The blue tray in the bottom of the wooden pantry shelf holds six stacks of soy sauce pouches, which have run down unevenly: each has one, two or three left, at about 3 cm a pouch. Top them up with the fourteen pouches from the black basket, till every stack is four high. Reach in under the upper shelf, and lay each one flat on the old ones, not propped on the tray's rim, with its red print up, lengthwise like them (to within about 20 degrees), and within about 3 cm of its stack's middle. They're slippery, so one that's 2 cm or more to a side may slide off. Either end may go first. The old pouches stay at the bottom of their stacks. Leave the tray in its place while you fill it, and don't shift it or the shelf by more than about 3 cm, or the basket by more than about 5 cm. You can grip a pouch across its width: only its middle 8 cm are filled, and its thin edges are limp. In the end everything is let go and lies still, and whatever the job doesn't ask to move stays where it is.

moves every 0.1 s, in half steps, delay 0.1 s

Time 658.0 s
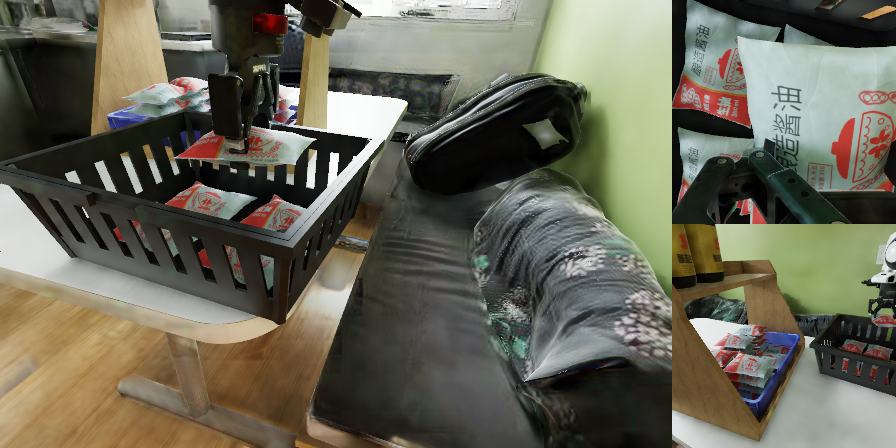C531 R476540353495600499484498401071e392409305

R478472500505498505490
R480472498503498505490
R485476495
R491484496
R494494497
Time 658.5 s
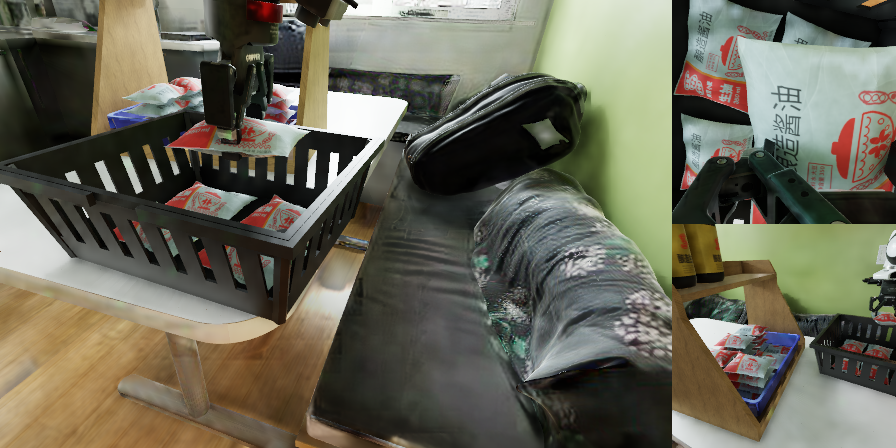C531 R473537353492600501484499401071e390408304

hold
R500506500
R502506500
R504504503
R506504503
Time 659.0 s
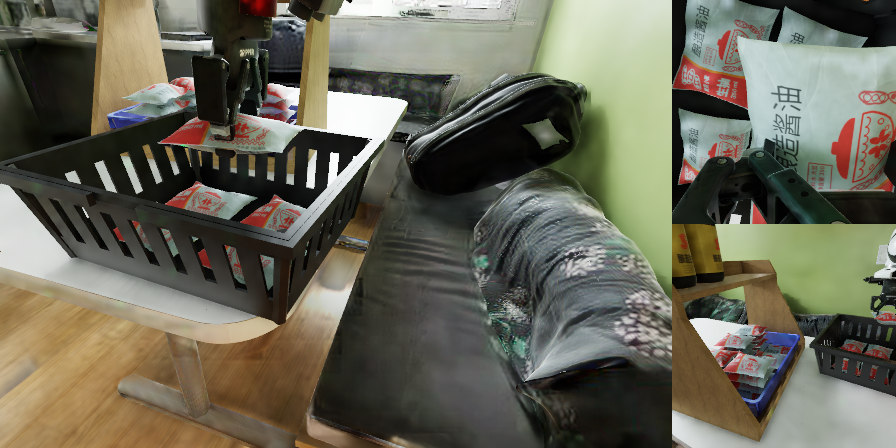C531 R472536352492600501485499401071e388407304

R506502503
R506502503
R506502503
R506502503
R498502520502506500490
R491502537502510500490
R477502571502522500490
R464502599500532500490
R450504633500544502490
R440504656502550502490
R436504667502556502490
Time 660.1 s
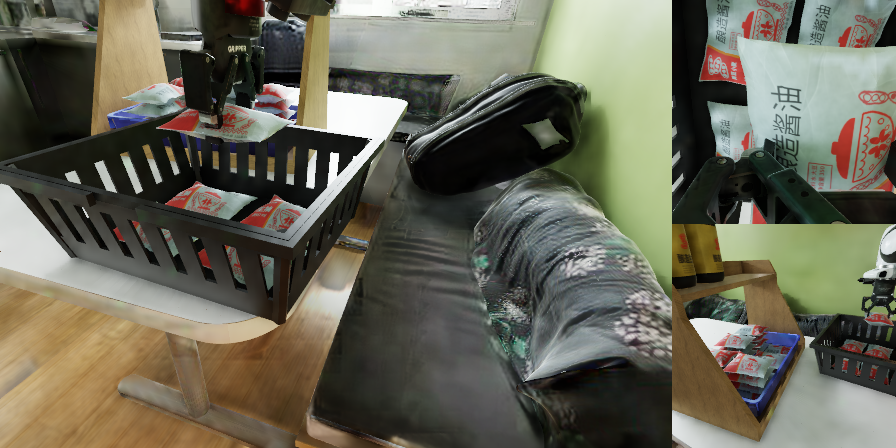C531 R466536365491600502470499405071e388408307

R437504672502558502490
R439506670502560502490
R441508670504562503490
R441510670504562503490
R441512670504562503490
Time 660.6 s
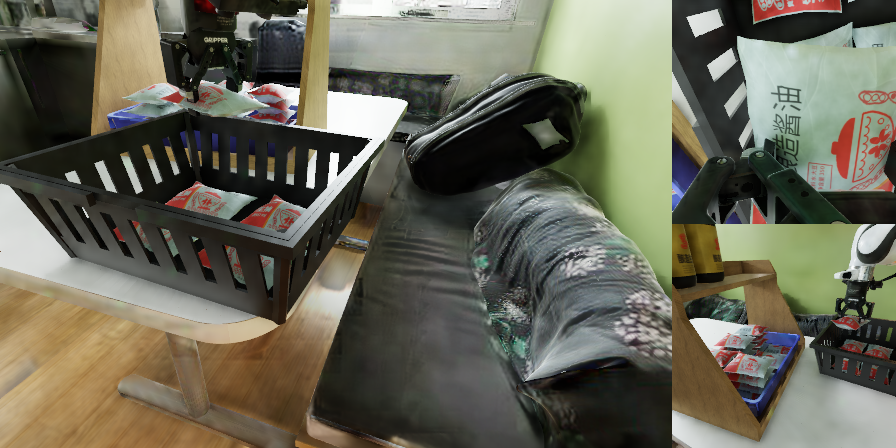C531 R451536396490599507439499421071e389411315

R441514672504562503490
R442516675504560501490
R444520675502560500490
R449524674502560498490
R453528674501560496490
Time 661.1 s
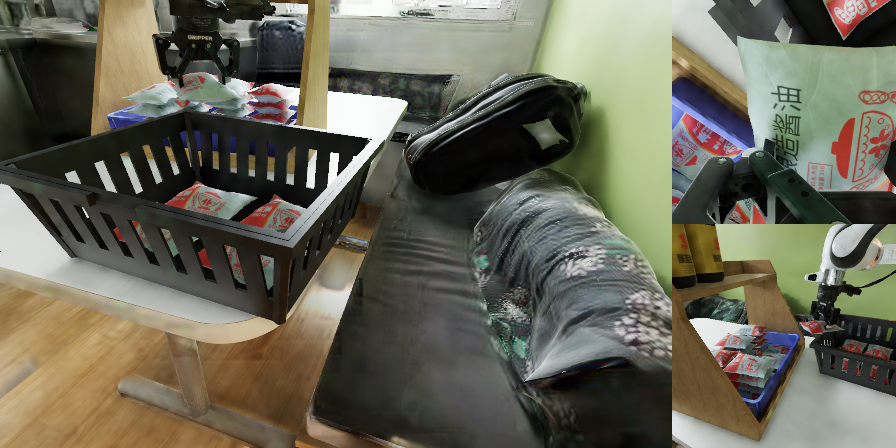C531 R437537426490599513414498449071e391417326

R455534675501560496490
R456540675501558496490
R458548675501558494490
R466558665501554492490
R473566652501552492490
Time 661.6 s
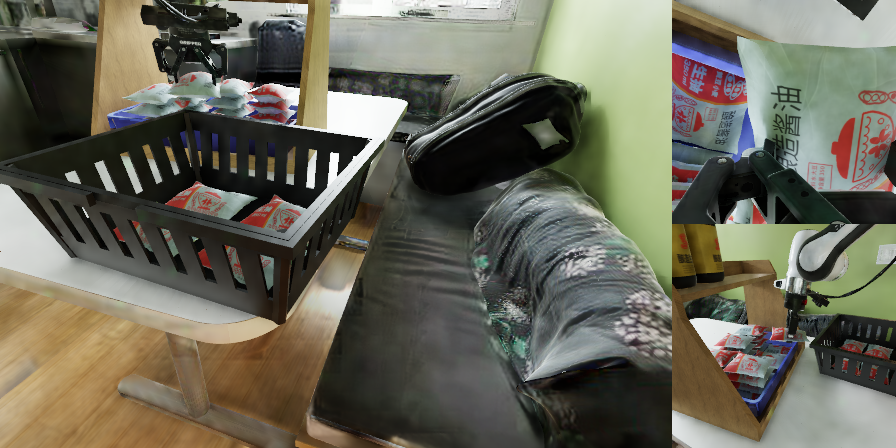C531 R424542455493598517402496483071e391428342

R489576620501544492490
R502580594502538490490
R515570566502528490490
R520558546502522490490
R518538534502514490490
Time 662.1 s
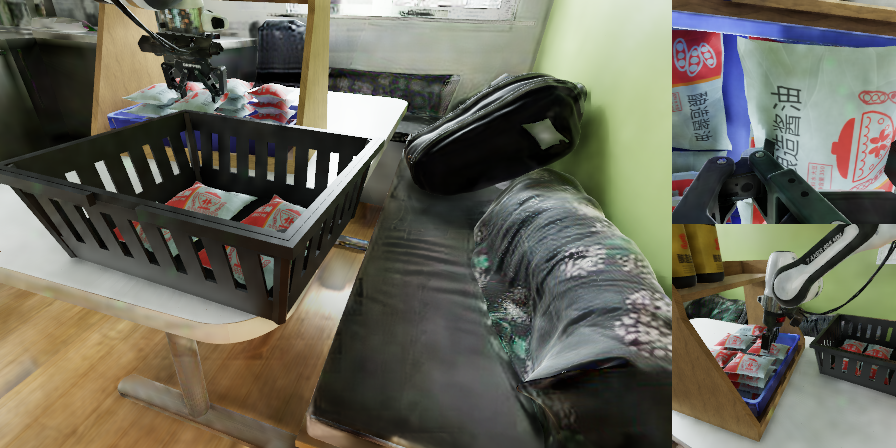C531 R419555472497598519400495508071e389443355

R515524527500510490490
R510510522500506488490
R507502519500502488490
R505502517500502490490
R503502515500500490490
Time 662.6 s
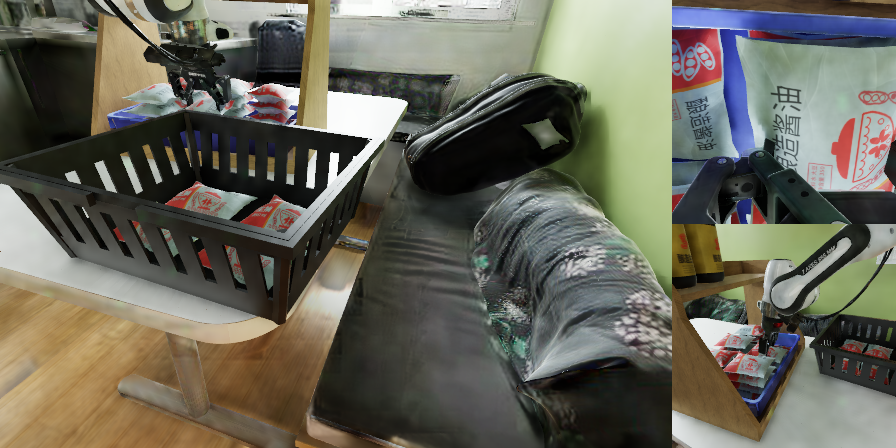C531 R421558474498598519401495512071e389447357

R506504513500500490516
R504504513500500490516
R502504511499500492516
R503502509501500494509
R502506502
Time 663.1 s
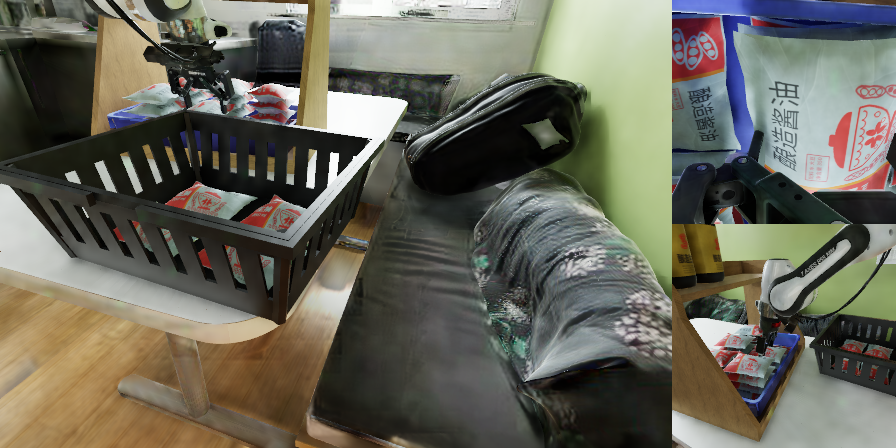C531 R421558476501598520401499512087e388448358

R503512496
R503514494
R501510494
R498504498
R498500498
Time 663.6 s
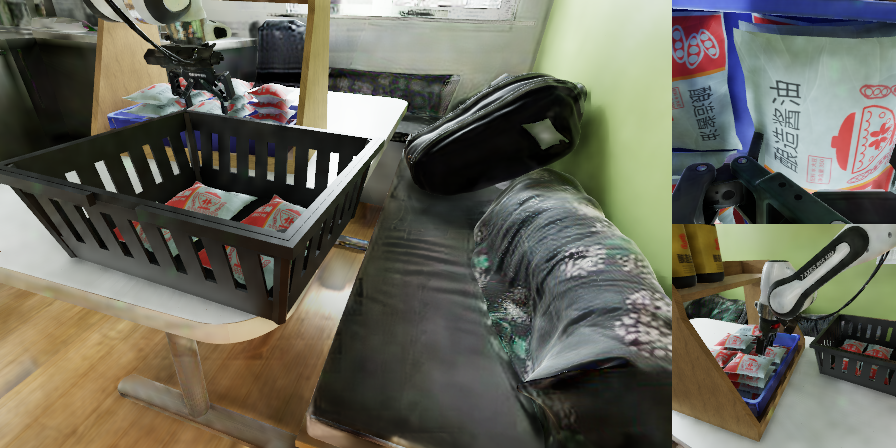C531 R422559476503598519401500513087e388449358

R498496498
R498496498
R498496498
R498496498
R498496498
R498496498
R498496498
R498496498
R498496498
R498498498
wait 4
R498486489
R497472483
R495450459
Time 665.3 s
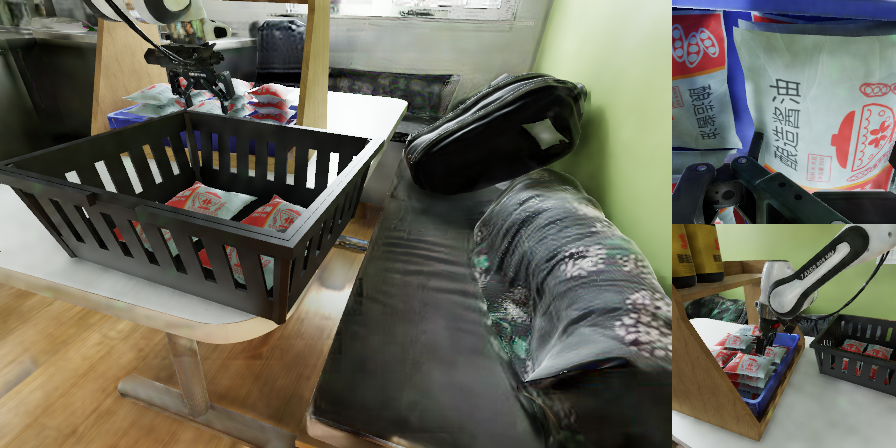C531 R422558476502598520401500513087e388447357

R495430436
R501424392498488500500
R505422359498476500500
R511436327498460500500
R512446309500450500500
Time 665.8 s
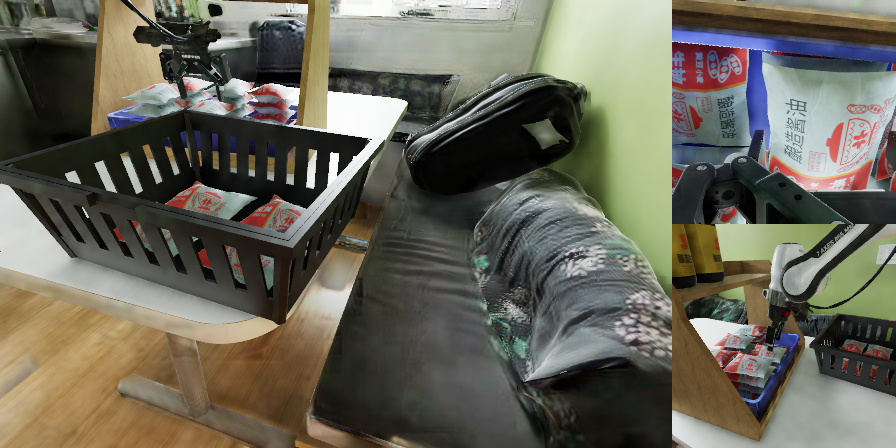C531 R423547464502598519400501506087e388435349

R511460301500444502500
R509468301502442502500
R509474302502440502500
R510478307504440501500
R511484311504440501500
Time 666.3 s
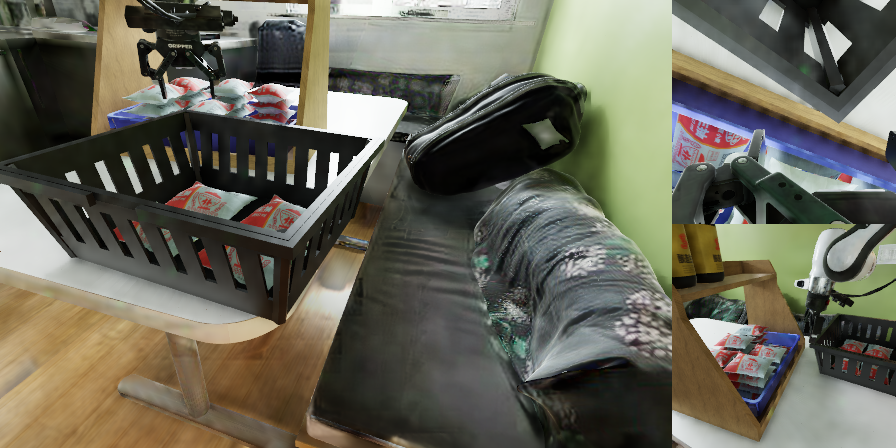C531 R428541431494598517405499470087e388417328

R513488313504440501500
R514500318504440501500
R514510322504440501500
R511532327504440501500
R511548335504440503500
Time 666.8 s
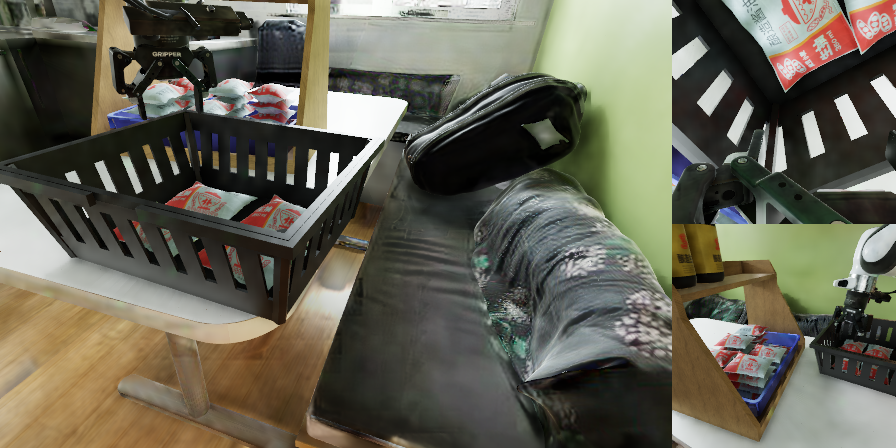C531 R433543393488598513426500432087e382408313

R509574359504442503500
R511592380504444503500
R510600419506452501500
R511604447506458501500
R511590472506468501500
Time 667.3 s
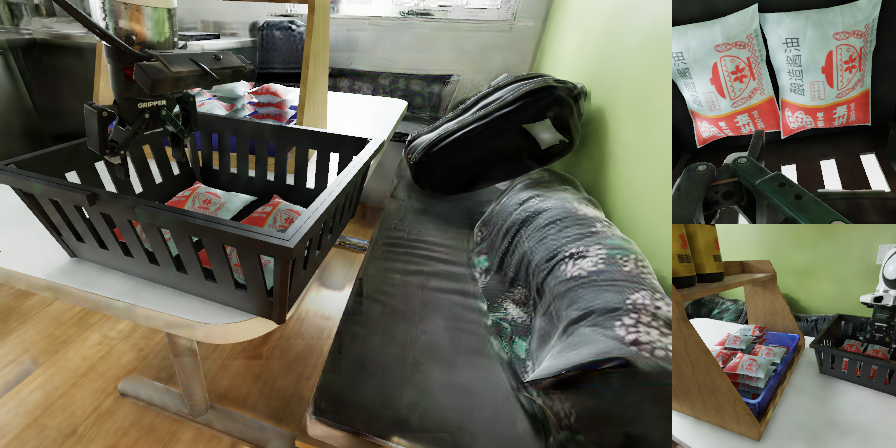C531 R434555370484598508452499412087e384407310

R515576482504476501500
R518550493504486501500
R520530500502492500500
R520516504
R521510508
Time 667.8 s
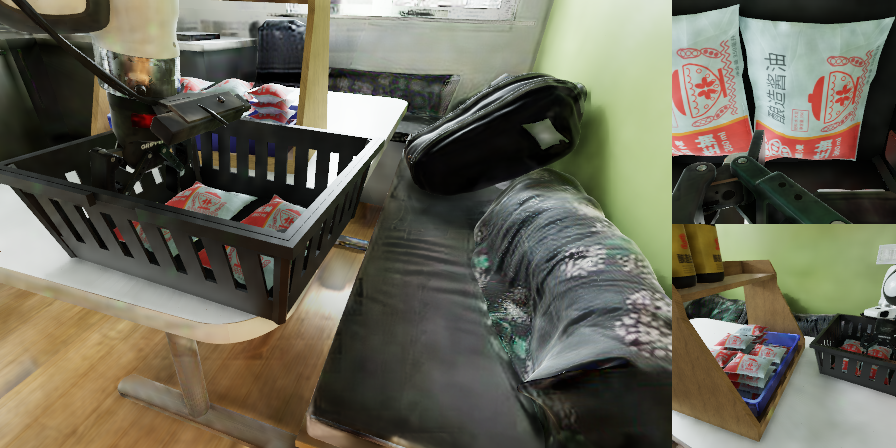C531 R433566366481598507463499407087e392411312

R523508508
R521508508
R519508507
R513510504
R506508503
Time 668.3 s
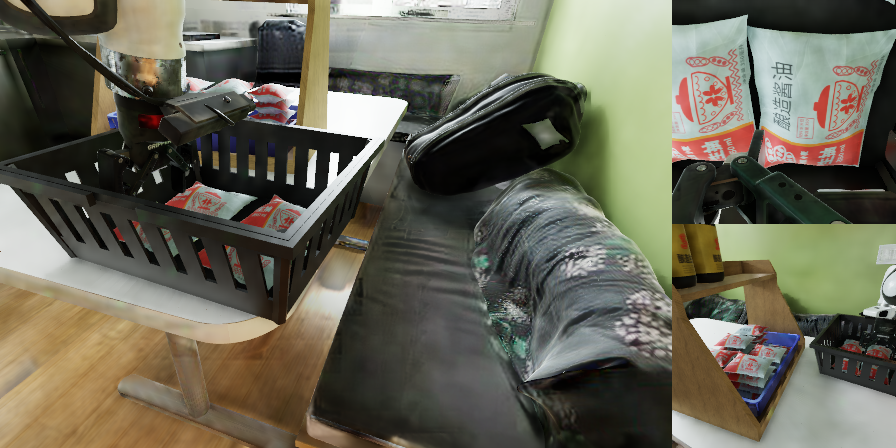C531 R435566367482598507464500407087e393411312

R502504502
R498500502
R498498502
R498496502
R498496502
R496496501
R498496500
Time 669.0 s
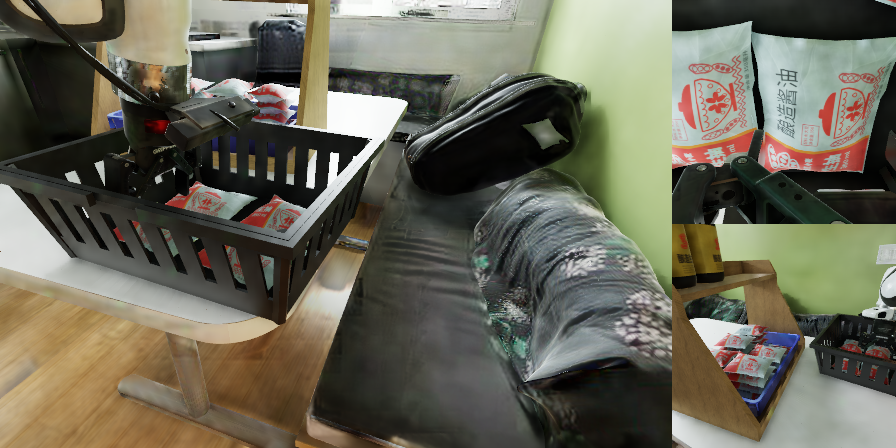C531 R436567367481598507464500407087e394412313

R498496498
R498496498
R498496498
R499504496498502498500
R501512494497502495500
R497530495497502495500
R492546497
R488558498
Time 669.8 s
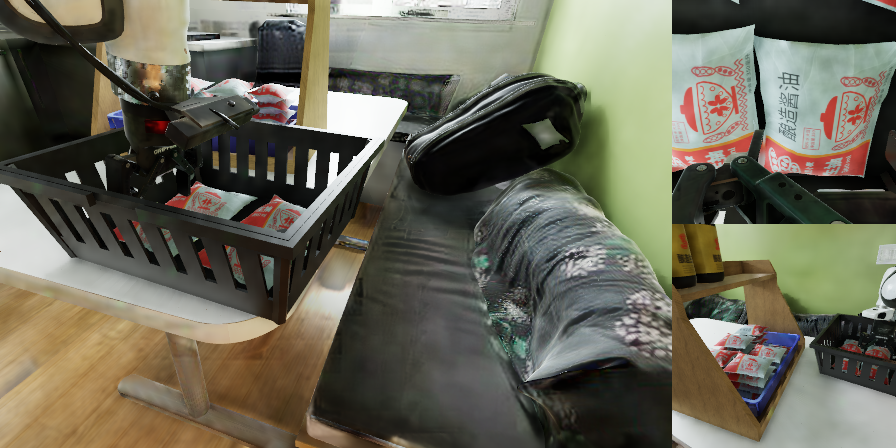C531 R436568367484598507464501407087e395413313

R488564500
R490562500
R491556503
R495544503
R499534506
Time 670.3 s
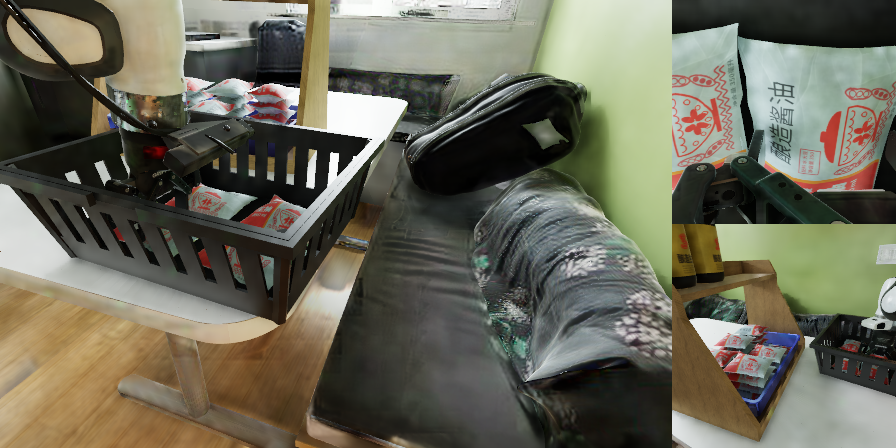C531 R434577366484599506464500407087e400417316

R501524506
R503520507
R503516507
R501514506
R501512506
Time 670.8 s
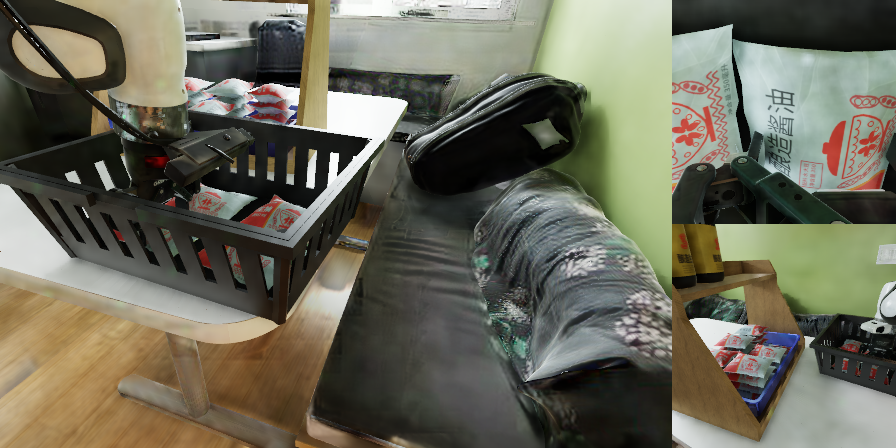C531 R434579367484599506464500407087e402419318

R501512504
R501510504
R502506502
R502504502500502500460
R500502500500502500460
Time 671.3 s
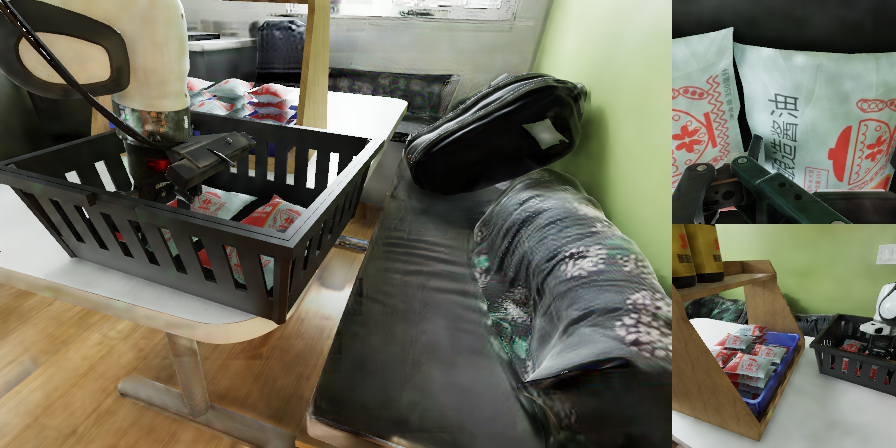C531 R434581367484598506463500407083e403420318

R500498500500500500460
R498500498500500500460
R496502497500500500460
R496500497500500500460
R496486497500500500460
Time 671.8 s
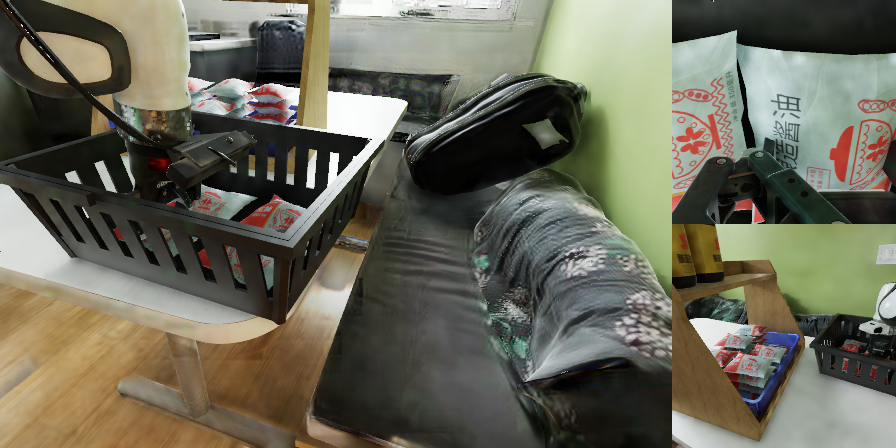C531 R435580367484599506463500407072e402419318

R496474497
R496442497
R496412497
R494366497
R493330495
R490312490
R484308485
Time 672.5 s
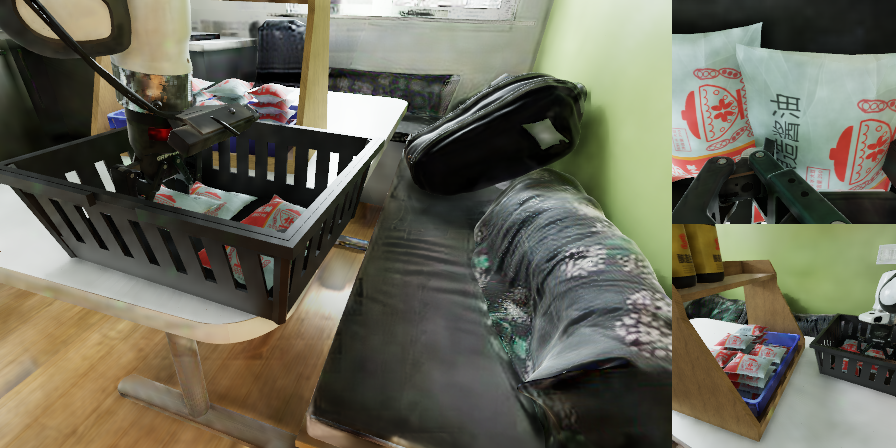C531 R436568369484599506463500407071e395414314

R479328480
R475352479
R475386479
R475414481
R477444484
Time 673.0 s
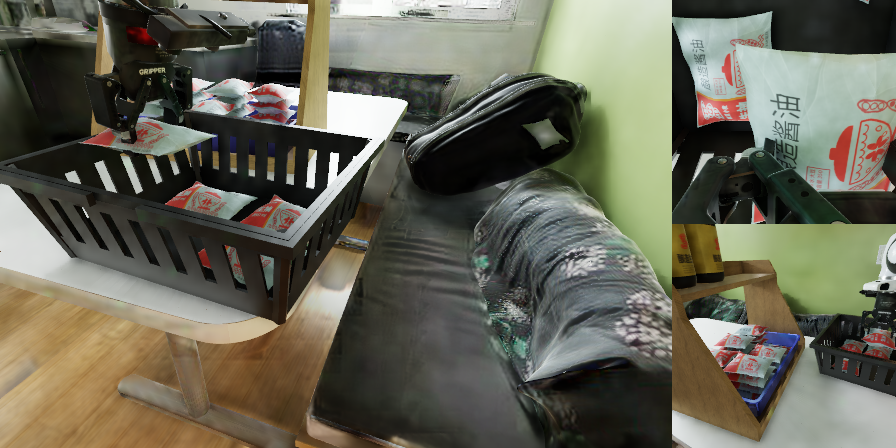C531 R437541369486599505463500407071e375404306

R478464486
R480474488
R481478491503502505490
R485480493
R491484496
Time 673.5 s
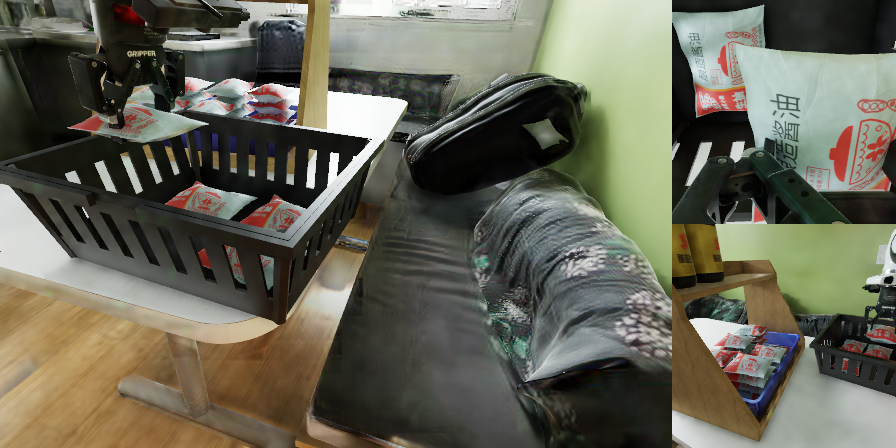C531 R435538368485599506462499408071e371403304

R494490497
R498496500
hold
R502504502
R502504502
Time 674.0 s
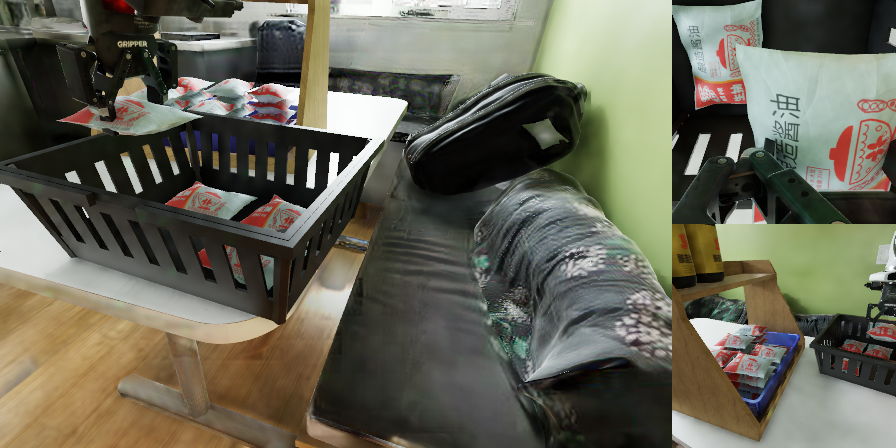C531 R434536367485599506463500407071e368402303

R504504503
R504504503
R504504503
R503504505
R503504505
R503502505
R503502505
R503500505
R503500505
R503498505
R504498503
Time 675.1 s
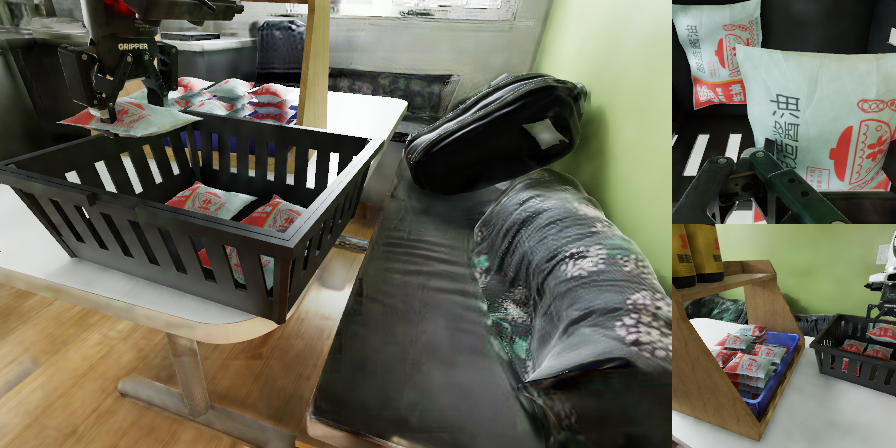C531 R434537367484599506463500407071e368402303

hold
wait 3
R497502516500504500490
R494502533500510500490
R490502569500522500490
R484502603500534500490
